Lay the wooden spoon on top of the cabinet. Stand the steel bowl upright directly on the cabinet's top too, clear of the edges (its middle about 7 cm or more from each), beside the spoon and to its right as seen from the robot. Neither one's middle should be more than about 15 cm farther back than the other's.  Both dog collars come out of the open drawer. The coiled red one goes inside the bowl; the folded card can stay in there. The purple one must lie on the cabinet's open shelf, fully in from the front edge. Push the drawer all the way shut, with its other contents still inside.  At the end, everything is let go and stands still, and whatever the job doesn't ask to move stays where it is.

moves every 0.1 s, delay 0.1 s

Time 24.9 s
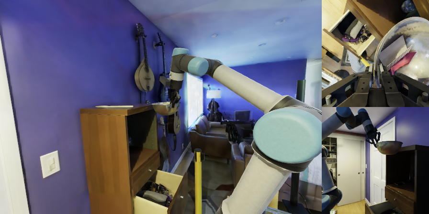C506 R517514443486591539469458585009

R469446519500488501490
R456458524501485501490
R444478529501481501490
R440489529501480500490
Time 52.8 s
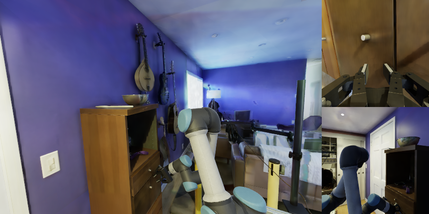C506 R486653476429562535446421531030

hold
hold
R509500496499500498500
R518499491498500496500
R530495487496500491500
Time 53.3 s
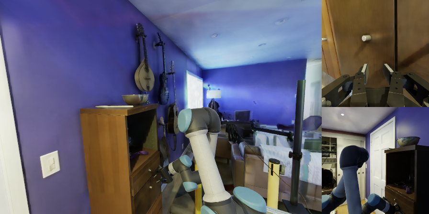C506 R487654475430563534445422531030

R534491485494500487500
R530490489494500487500
R522492492496500489500
R511496498498500495500
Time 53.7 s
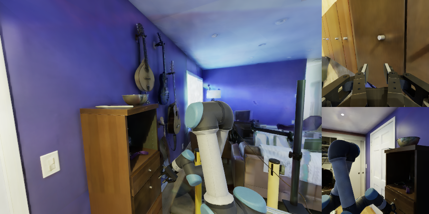C506 R497651469440574529435433536030

R506497500
R501499501
R502499501
R502499501
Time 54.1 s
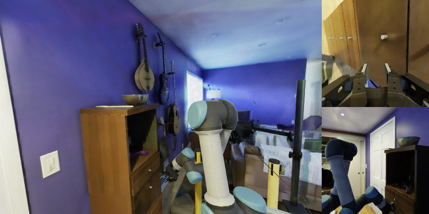C506 R499651469442577528433436537030

R502499501
hold
hold
hold
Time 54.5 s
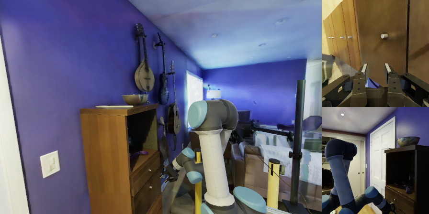C506 R499650469442577528433436537030

hold
hold
hold
hold
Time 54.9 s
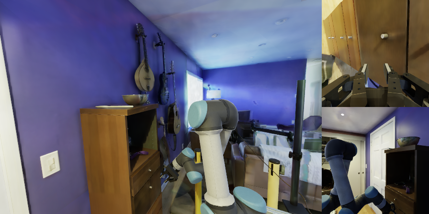C506 R499650469442577528433436537030

hold
hold
hold
hold
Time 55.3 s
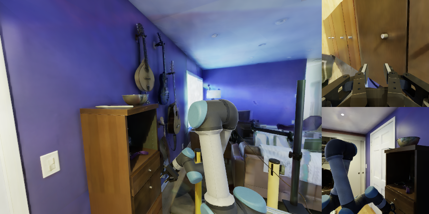C506 R499650469442577528433436537030

hold
hold
hold
hold
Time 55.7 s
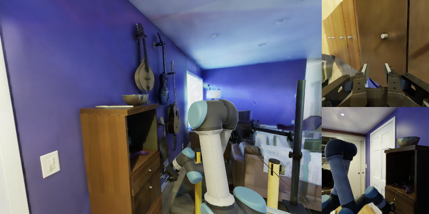C506 R499650469442577528433436537030

done
